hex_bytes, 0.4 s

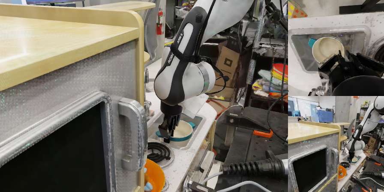R 90 512 759, -2 100 7, -48 5 -87, 27. Camera 563, 0 42 91, 100 0 0

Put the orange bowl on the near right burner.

800800800800800800B3B
